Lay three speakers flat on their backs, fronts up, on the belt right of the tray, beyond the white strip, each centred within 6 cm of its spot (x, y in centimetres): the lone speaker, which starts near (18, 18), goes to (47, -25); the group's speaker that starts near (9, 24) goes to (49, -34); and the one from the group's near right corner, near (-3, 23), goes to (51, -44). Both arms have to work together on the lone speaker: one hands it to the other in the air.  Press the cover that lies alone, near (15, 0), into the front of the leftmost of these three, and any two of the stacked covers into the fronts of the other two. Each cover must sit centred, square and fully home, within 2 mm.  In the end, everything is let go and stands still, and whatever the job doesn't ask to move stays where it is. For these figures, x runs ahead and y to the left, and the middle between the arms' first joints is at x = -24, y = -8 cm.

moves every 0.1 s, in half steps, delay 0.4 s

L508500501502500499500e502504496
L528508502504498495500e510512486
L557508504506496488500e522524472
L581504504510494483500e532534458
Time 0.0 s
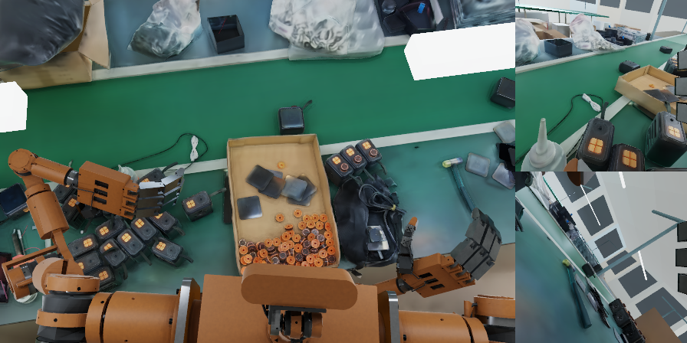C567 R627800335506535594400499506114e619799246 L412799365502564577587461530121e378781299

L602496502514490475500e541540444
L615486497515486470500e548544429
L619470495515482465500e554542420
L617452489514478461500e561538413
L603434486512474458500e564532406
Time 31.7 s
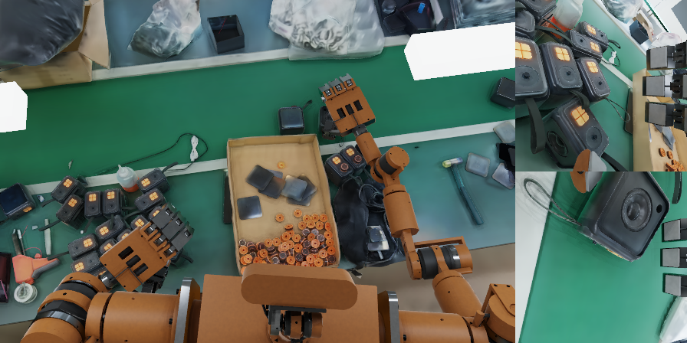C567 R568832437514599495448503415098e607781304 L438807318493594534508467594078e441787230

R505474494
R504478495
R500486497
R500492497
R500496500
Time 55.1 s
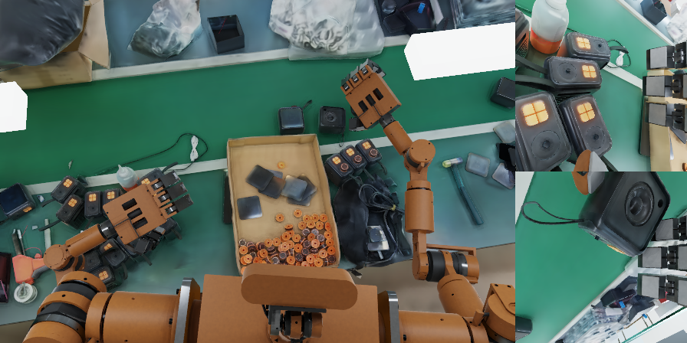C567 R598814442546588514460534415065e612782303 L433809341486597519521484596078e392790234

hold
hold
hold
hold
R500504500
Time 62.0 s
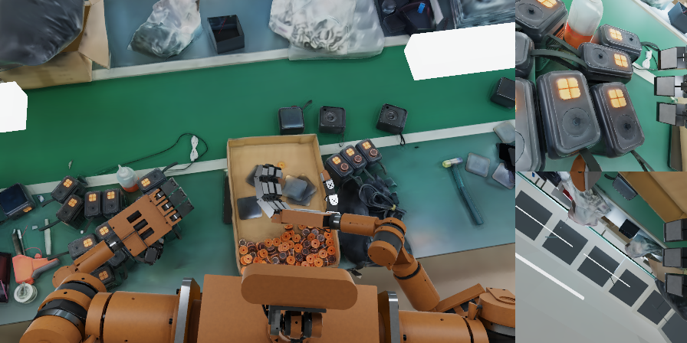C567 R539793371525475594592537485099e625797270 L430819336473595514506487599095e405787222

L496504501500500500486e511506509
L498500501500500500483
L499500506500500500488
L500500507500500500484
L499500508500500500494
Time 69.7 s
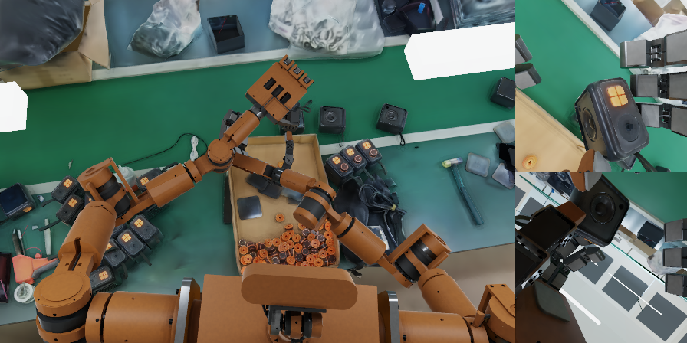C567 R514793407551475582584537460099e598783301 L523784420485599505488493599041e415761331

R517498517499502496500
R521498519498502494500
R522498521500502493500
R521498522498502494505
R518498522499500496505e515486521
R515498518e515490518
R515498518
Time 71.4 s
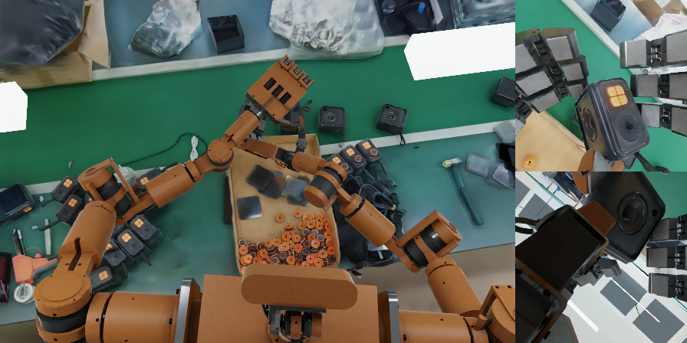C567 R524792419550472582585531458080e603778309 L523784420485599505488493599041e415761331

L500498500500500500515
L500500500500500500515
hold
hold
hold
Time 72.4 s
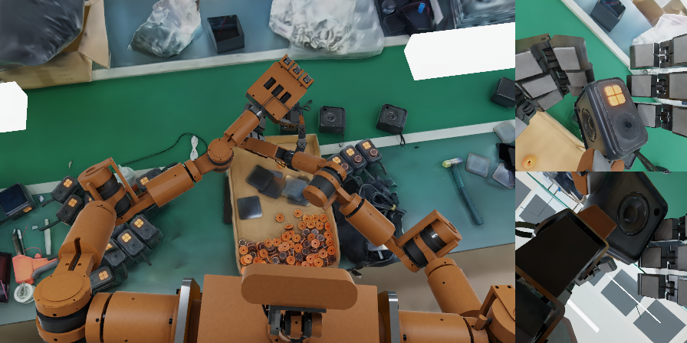C567 R524793420550472582585531458065e603778310 L523784420485599505488493599053e414760332

L497472500
L498484501
L498486501
L497484500
L496480501
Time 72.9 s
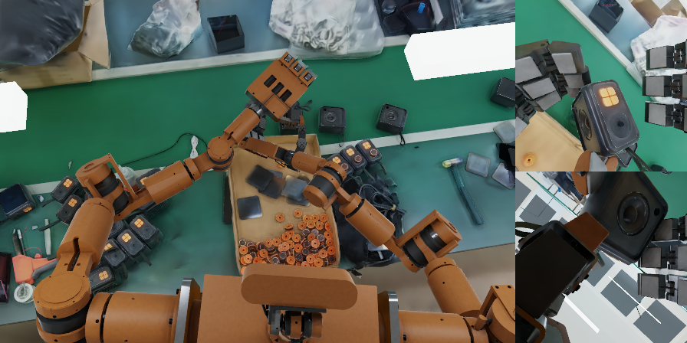C567 R524793420551473582585531458065e603778310 L523780420485599505488493599078e413757333

L496482501
L497484500
L498486501e500500500
L498490501e502504499
L500490500500500500537
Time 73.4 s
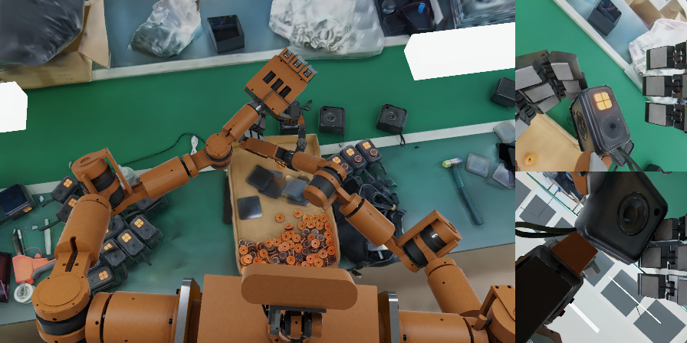C567 R524793420551472582585531458065e603778310 L522776420485599505488493599078e412754335

L499490498500500500537
L499490498500500500511
L498492501
L498492501
L500492500
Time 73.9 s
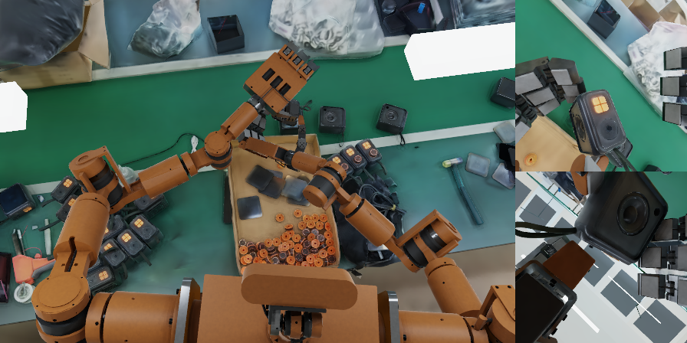C567 R524793420551472582585531458065e603778310 L521774420485599506488493599110e411752336

L500494500e500504497
L497494500e500506497
L499494498
L500494500
L500494500
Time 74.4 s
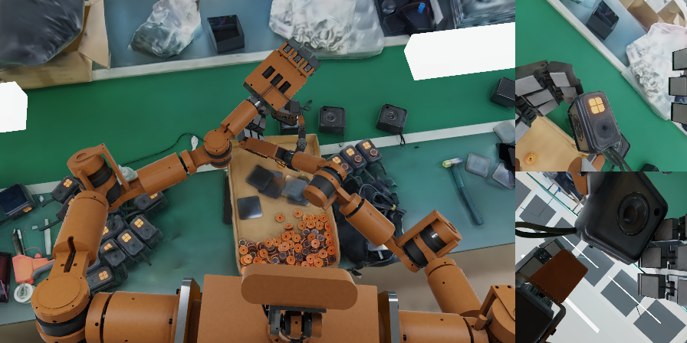C567 R524793420551472582585531458065e603778310 L521771420484599506488492599115e410750337

L500496500
L498494501
L498496501
L500498500
L499496498
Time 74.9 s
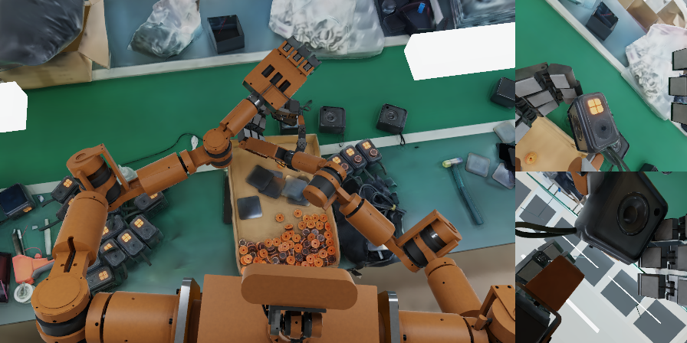C567 R524793420551472582585531458065e603778310 L521770420485599506488493599115e410750337

L499496498
L498494501
L498496501
hold
hold
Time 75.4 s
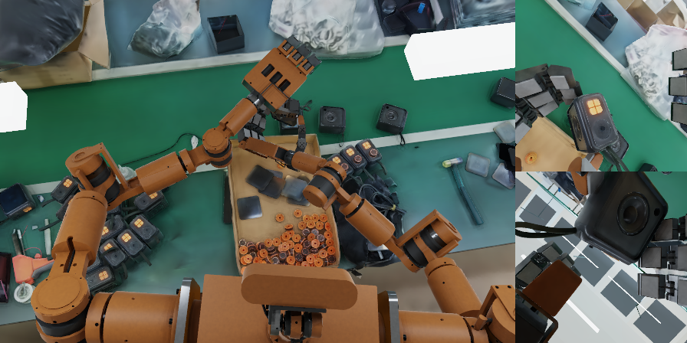C567 R524793420551472582585531458065e603778310 L521769420485599506488492599115e410749338

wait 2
L498500497497502495500e494510495
L490500492492508486500e480532482
L475500488490512475500e464552469
L458500488490512472500e455558461
L453498492494510477500e460550460
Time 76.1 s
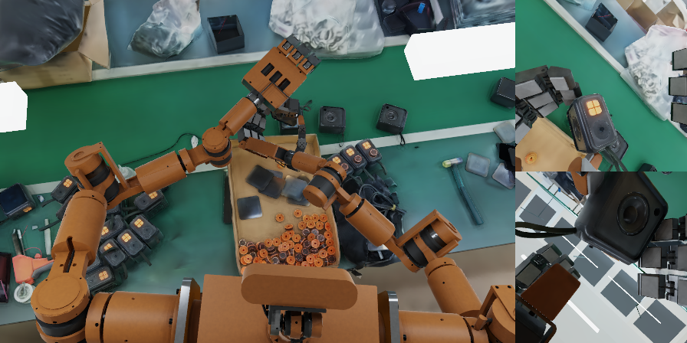C567 R524793420551472582585531458065e603778310 L521768420485599506488493599115e409750337

L462498495497506485500e473534472
L482502498e488512489
L496502501
hold
hold
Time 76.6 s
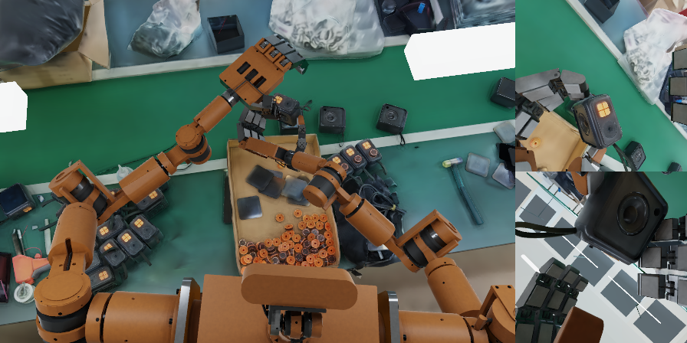C567 R524793420551472582585531458065e603778310 L512767418505600499497501600115e401760330

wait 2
L487502499499500498500e490500497
L456514497497502495500e469514480
L412530493495502493500e446532457
L372542485494502492500e421540436
L343546468497504495500e404538419
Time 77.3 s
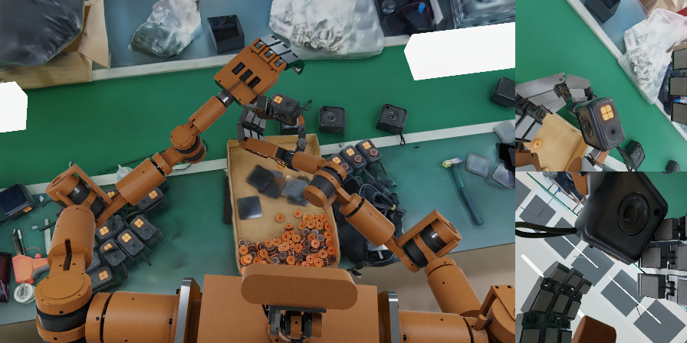C567 R524793420551472582585531458065e603778310 L510767418507600499498501600115e398763327

L331548447498508501500e397528406
L327552431502512513500e394512401
L346546413504516519500e403496404
L368542402503520522500e412484413
L392536405500520524500e425474428
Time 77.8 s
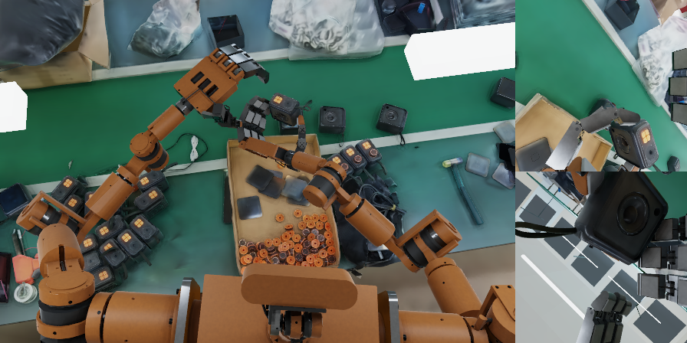C567 R524793420551472582585531458065e603778310 L481775413513599496501504600115e381769313

L426526422501516522500e446474447
L455514456500510514500e468480471
L485508479499504506500e488492489
L497504495
hold
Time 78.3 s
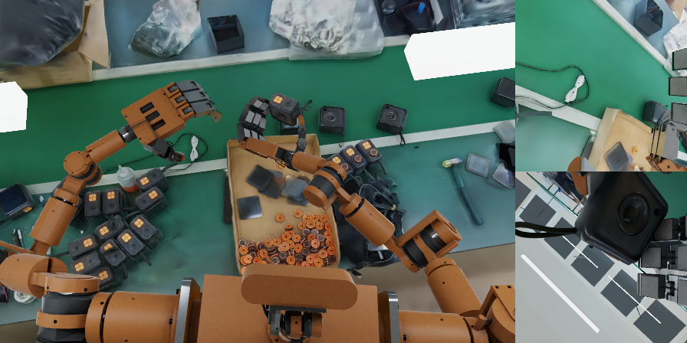C567 R524793420551472582585531458065e603778310 L445784390495600498516503599115e358768292

hold
hold
R503502505496502505500e500500500
R516506516488510525500e500502497
R533510530478520549500e502508489
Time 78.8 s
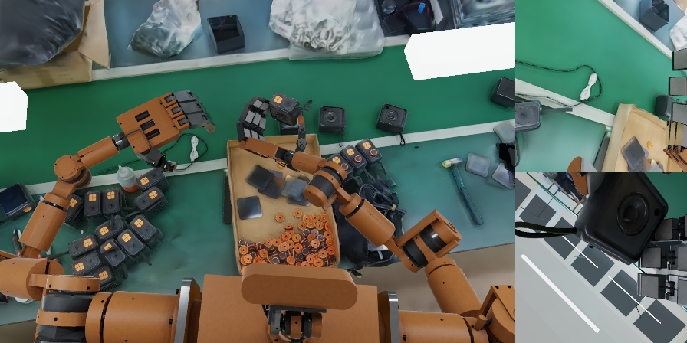C567 R524793420551472582585531458065e603778309 L442786386490599498519504598115e355766288

R557516543472532568500e501512484
R582524555467544585500e503514480
R607532559463550594500e504514478
R633544558464558601500e506516477
R649556549465564600500e508514477
R661568538467568596500e508512480
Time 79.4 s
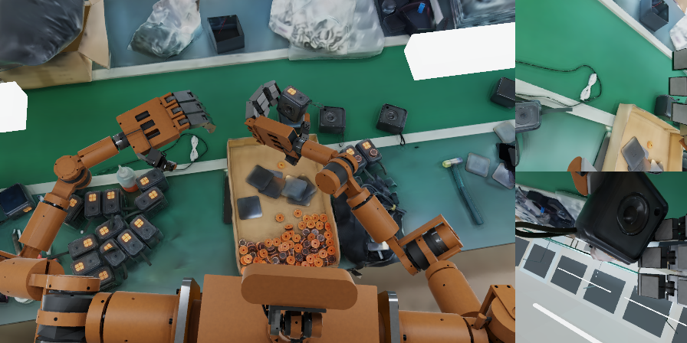C567 R533794427568511572557553437065e603779307 L442786386490599498519504598115e355766288

R658574523472566586500e508512480
R643576509476558573500e508510484
R609564499482544554500e506506488
R565540496490526531500e504504492
R525516497496510512500e502502496
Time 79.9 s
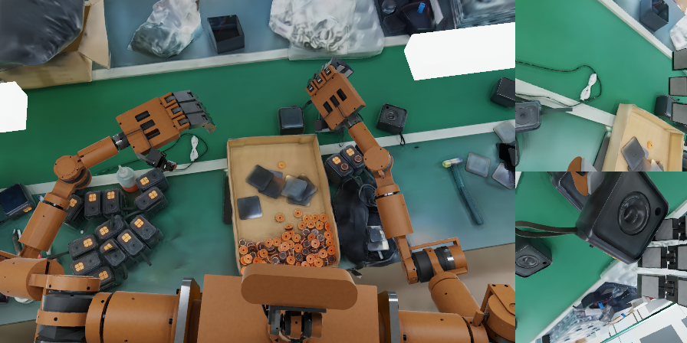C567 R571808440549585519464540415065e604783302 L442786386490599498519504598115e355766288

R502504499
hold
hold
hold
R500514500497502502500e499496506
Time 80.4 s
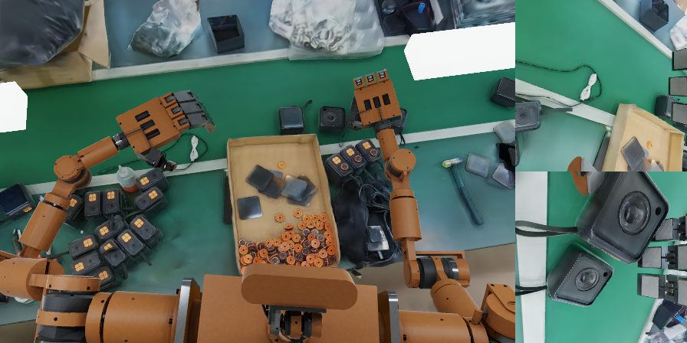C567 R591821440520598498433513427065e606784299 L442786386490599498519504598115e355766288

R500544500489504505500e499490513
R499552498487504506500e499490516
R499526498493502505500e499494508
hold
hold
hold
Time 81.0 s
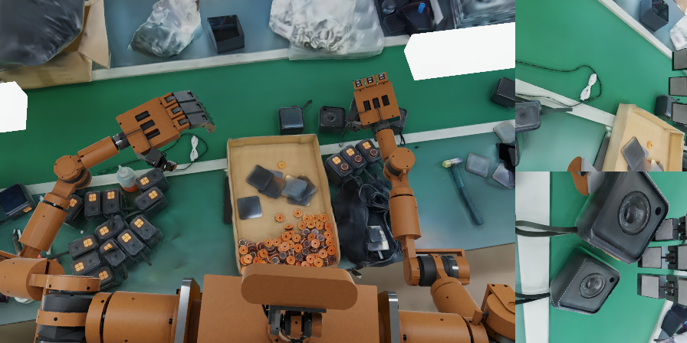C567 R592827440518598493431508428065e606783301 L442786386490599498519504598115e355766288

hold
R500506500
R500510500
R500514500
R502518499
R497514500
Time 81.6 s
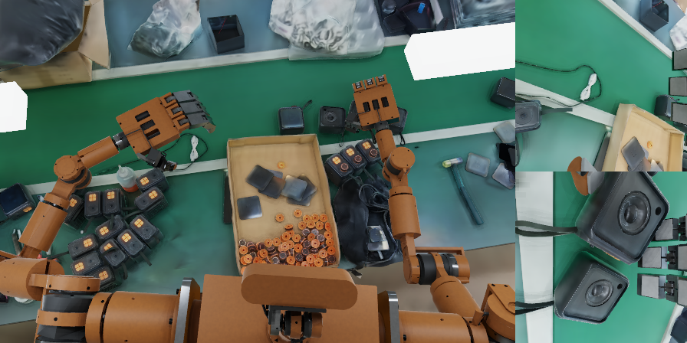C567 R591828440516598492431505428065e606783302 L442786386490599498519504598115e355766288

R494512499
R496508501500500503510
R497504500500500500510
R497502500500500500517
R500500500500500500517
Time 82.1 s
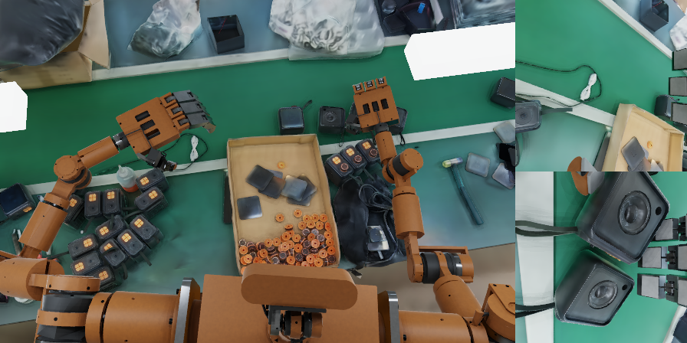C567 R592832440517598492431506428065e608782302 L442786386490599498519504598115e355766288

R500500500
hold
hold
hold
hold
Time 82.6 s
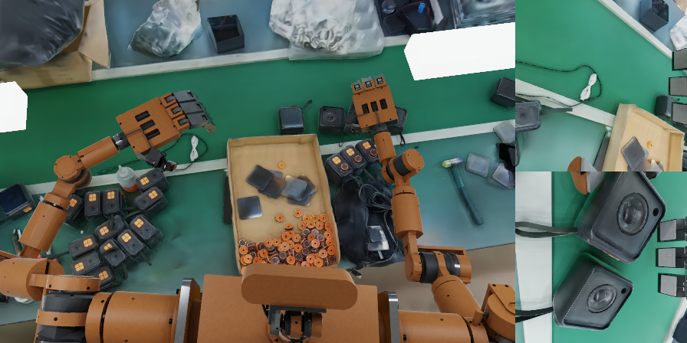C567 R591832440517598492431506428089e607782302 L442786386490599498519504598115e355766288

R499494498500500500511
R499488496500500500511
R502480496
R502474496
R507474495
R508476494
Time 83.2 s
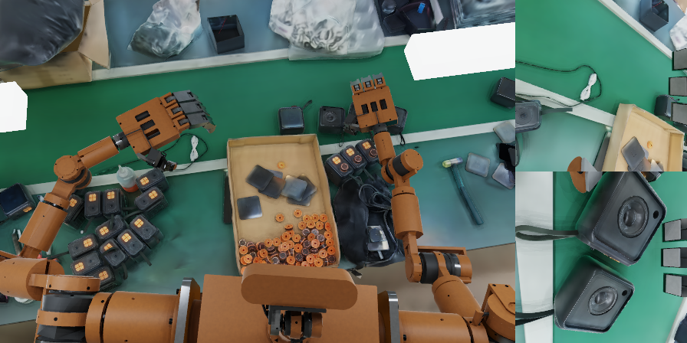C567 R590831440515598492431505428098e606782302 L442786386490599498519504598115e355766288

R503474493
R501478494
R502488496
R500494497
R500496500
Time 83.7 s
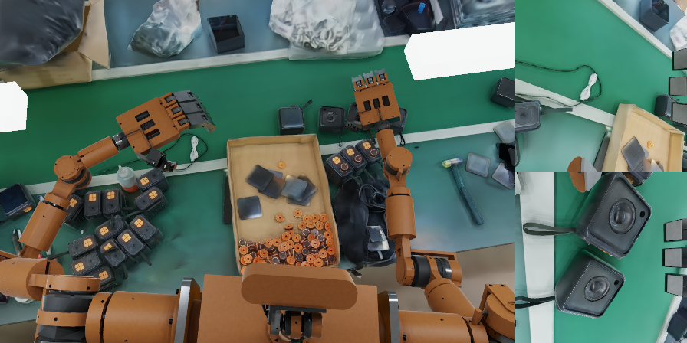C567 R591825439516598492431506428099e600782300 L442786386490599498519504598115e355766288

hold
hold
hold
hold
R486492500501496502500e498500501
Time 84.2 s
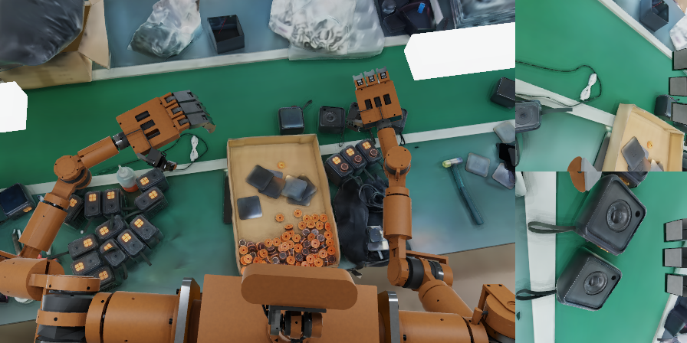C567 R591822438517598492431506428099e596781299 L442786386490599498519504598115e355766288

R447470501504482502500e504500502
R397446496507464503500e513502505
R350432478508448501500e523502508
R321434447507436500500e529504509
R301452405502424496500e535504512
R311480364494420492500e539502514
R332512327487418485500e541500513
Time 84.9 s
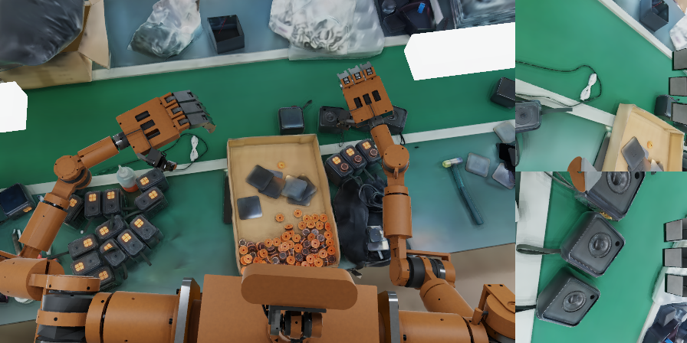C567 R576815437516599498445507417099e598782300 L442786386490599498519504598115e355766288

R372538307483420480500e541500513
R419552308482428478500e539500510
R455560324481442479500e535500507
R483550365483458483500e528500505
R497530419490474490500e515498504
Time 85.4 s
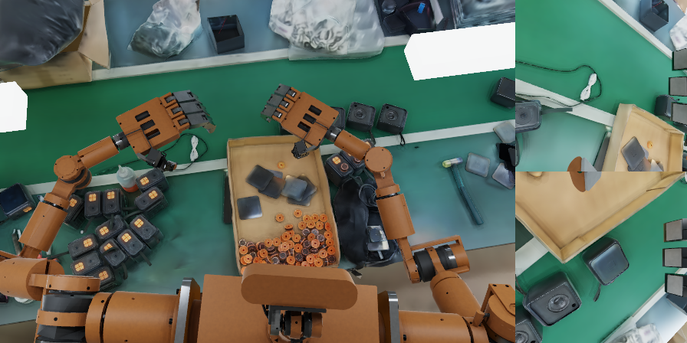C567 R527808404520598505513503401099e606782303 L442786386490599498519504598115e355766288

R502510472497490495500e507498503
R500502497
hold
hold
hold
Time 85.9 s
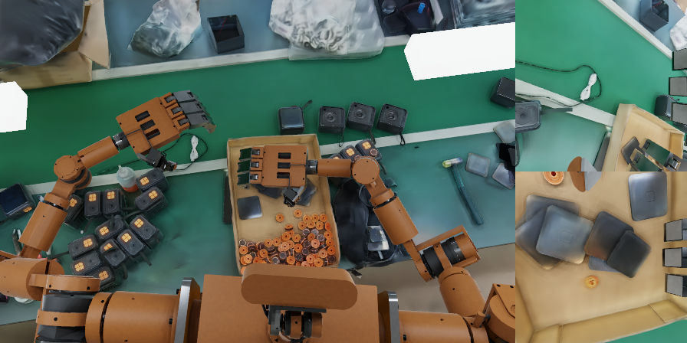C567 R518820369532595502551485415099e613782304 L442786386490599498519504598115e355766288

R502510499
R502522499
R503528500500500500494
R503528498500500500494
R500526497
R500520500
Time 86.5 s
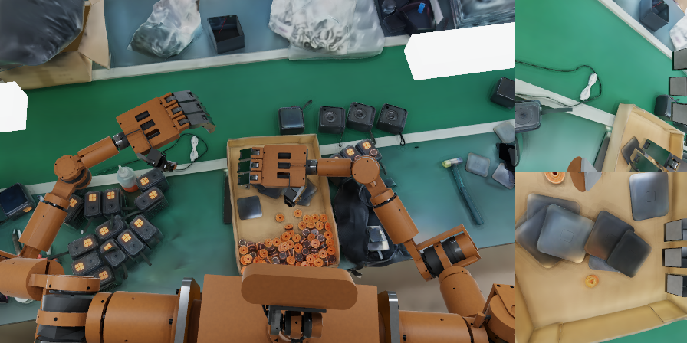C567 R518820369532595503551485415099e613782305 L442786386490599498519504598115e355766288

R502518499
R500516497
R502514496
R505508489
R508506484
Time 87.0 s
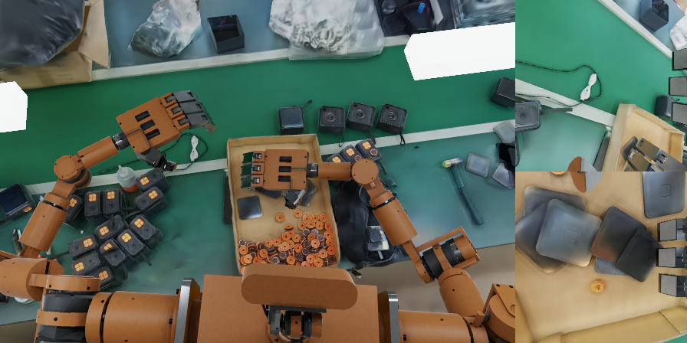C567 R519827370533594503551486415092e613783303 L442786386490599498519504598115e355766288

R508504480500502500500
R509502479500506500500
R506502477500510500500
R506504477499514498500
R503500483500512500500
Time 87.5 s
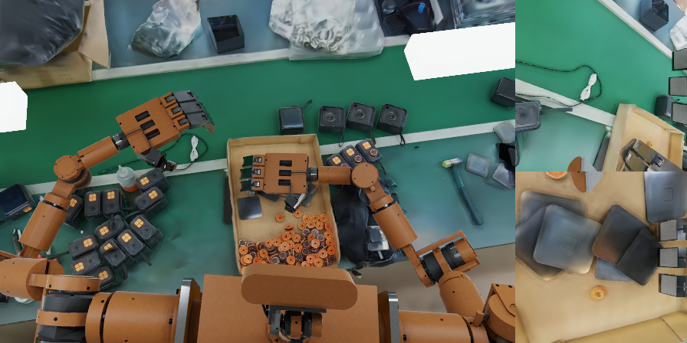C567 R519829367532595504551486415092e614785300 L442786386490599498519504598115e355766288

R504500488500510500500
R502490496500506500500
R502480506
R502474506
R500472503
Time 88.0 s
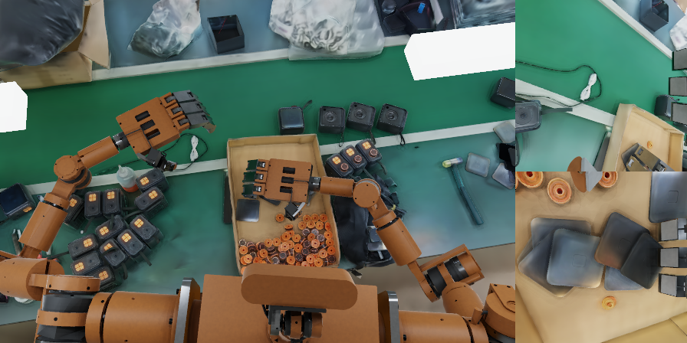C567 R521829362532595500542486411092e617790293 L442786386490599498519504598115e355766288

R498472501
R501484502
R501484502
R500476500
R500476500
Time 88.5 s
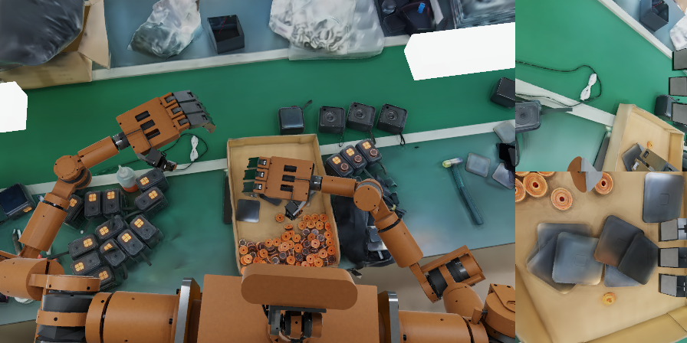C567 R521824362532595499541485410092e618790293 L442786386490599498519504598115e355766288

R501486502
R500492500
hold
hold
hold
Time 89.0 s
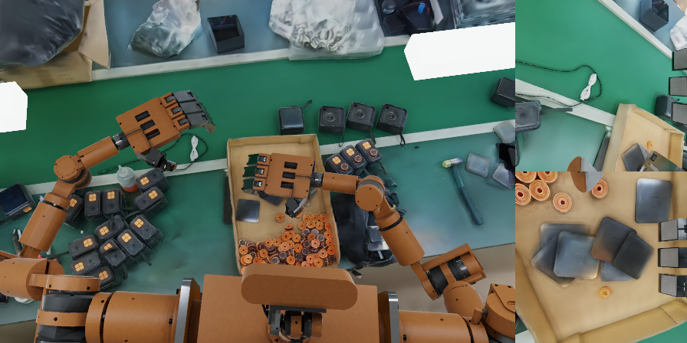C567 R521818362532595499541485410092e618789294 L442786386490599498519504598115e355766288

hold
R498500501e499500498
R491500504501504502500e496502498
R481500508503506505500e494504492
R472500512504508509500e490506490
R463500514505510511500e488508486
R457500515508514511500e485510482
R452500519510516515500e482510478
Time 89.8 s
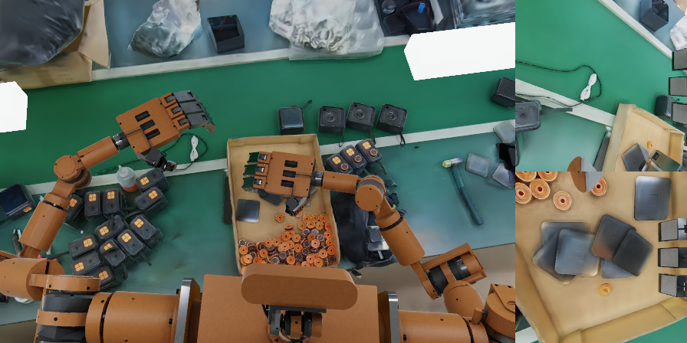C567 R521817363531595500539487409092e618789294 L442786386490599498519504598115e355766288

R453498523510518518500e481510477
R452498522509520516500e477512474
R456496524510524515500e476512473
R460494523511526516500e475512468
R467494523511528516500e474512467
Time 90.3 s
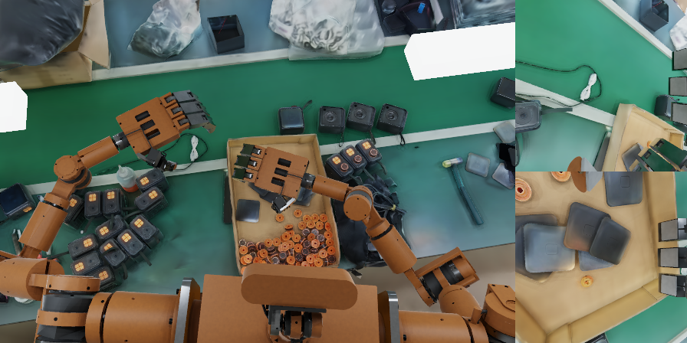C567 R510817368521598505529498404092e614791289 L442786386490599498519504598115e355766288

R472496520510530518500e473510465
R481496518510532515500e472510464
R489496512508534514500e472508464
R500494510511534512500e473506465
R506496505510536510500e471506462
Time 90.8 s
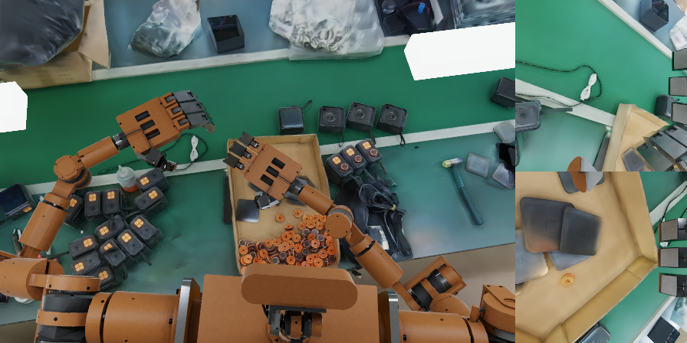C567 R500815374508599512505512401092e608794282 L442786386490599498519504598115e355766288

R517494503510536508500e472504464
R521494495505536511500e473502465
R530498491506536508500e474502467
R534498486505534507500e475500468
R535500480503532505500e475498468
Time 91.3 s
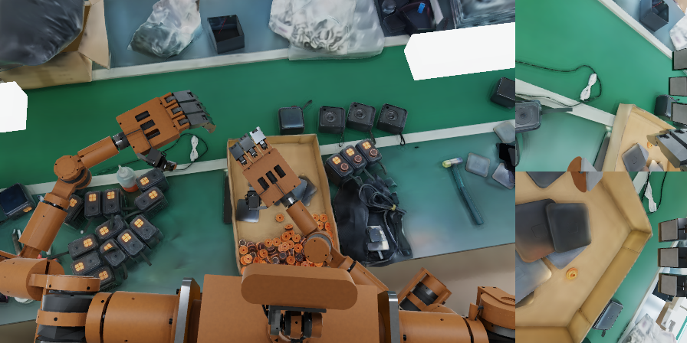C567 R500814378502598520472520406092e601796272 L442786386490599498519504598115e355766288

R536502478503532505500e477498470
R536502475502530503500e479498473
R535500473501526502500e483498475
R532502473500524503500e485498479
R527502476500520503500e487498482
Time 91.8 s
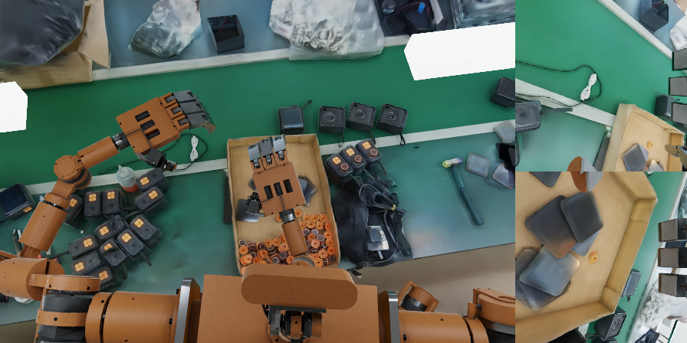C567 R508814374503597524443522421092e595796264 L442786386490599498519504598115e355766288

R522502479501516502500e490498485
R516502484501510502500e492498489
R509500491e495500493
R502500496e499500498
hold
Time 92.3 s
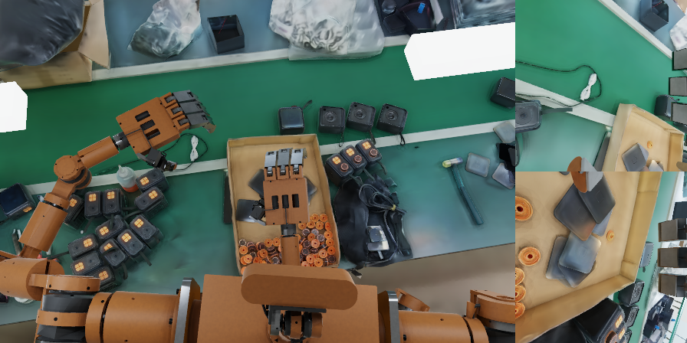C567 R517814367506597524427521436092e591796258 L442786386490599498519504598115e355766288

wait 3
R500516500498500497500e500500503
R500544500495496489500e505502507
R500550500495492489500e510502508
R500526500498496494500e507502503
R501506502
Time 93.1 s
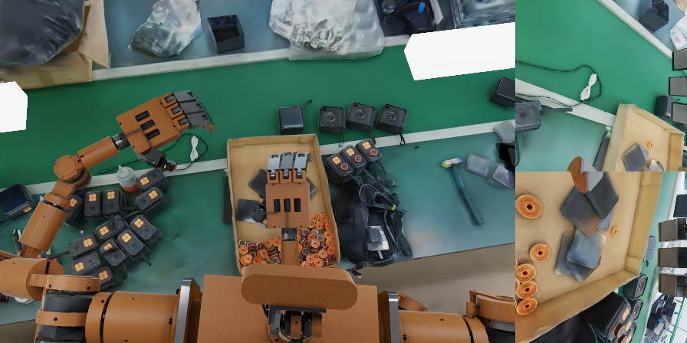C567 R518815366507597524425521438092e590795257 L442786386490599498519504598115e355766288

hold
hold
hold
hold
R497508500500500500495
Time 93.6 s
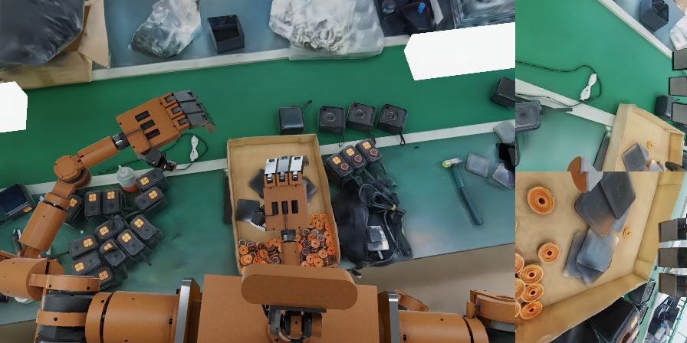C567 R519822365512597522428523435092e591796258 L442786386490599498519504598115e355766288

R496518501500500500495
R495522503500500500490
R493524505500500500488e480494492
R493524505e476492487
R495518503
R498520501
R498518501
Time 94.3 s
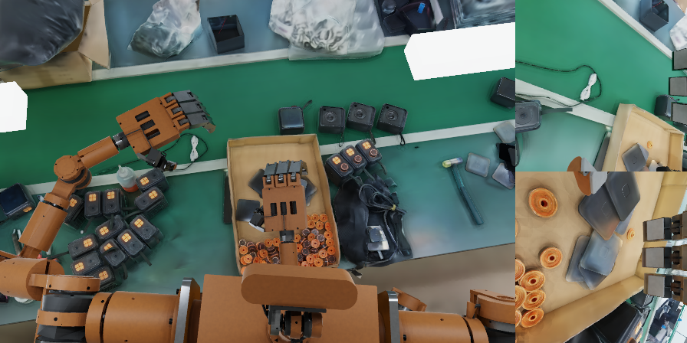C567 R518825366512597522428524435073e590795259 L442786386490599498519504598115e355766288

R500514500
R501510504e488496489
R502508510e485494489
R505504514
R504502517
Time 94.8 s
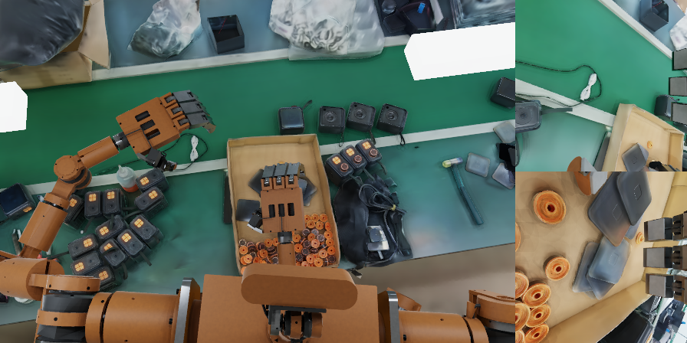C567 R517831366512597522428523435074e586794258 L442786386490599498519504598115e355766288

R504500519
R504500519
R505500518
R505500518
R504500519
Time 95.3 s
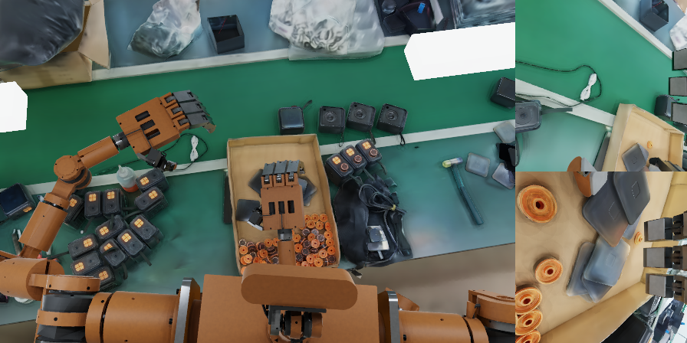C567 R517832369511597522428524435074e583793259 L442786386490599498519504598115e355766288

R504498519
R503492508
R499488498
R499482496
R499476498
